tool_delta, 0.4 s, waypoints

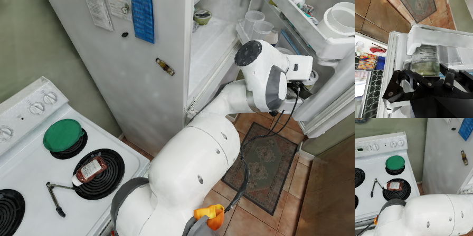R 439 477 457, 78 57 25, -30 -1 95, 87. Camera 878, 0 84 55, 100 0 0

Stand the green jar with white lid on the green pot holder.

R498505500498499500501
